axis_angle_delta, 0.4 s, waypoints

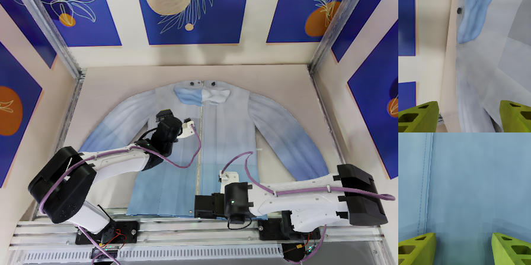R 75 -93 76, 33 -1 -94, -4 -100 0, 45. L 375 99 124, 89 -3 -46, -45 -19 -87, 50. Camera -116 -7 857, 51 0 -86, -2 -100 -1

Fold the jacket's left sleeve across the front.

right position: 4.5 -0.5 -3.1; rotation: -0.03 -0.99 0.14 12.2; gripper: 3.4
left position: -0.8 4.9 -1.1; rotation: -0.76 0.56 0.34 13.3
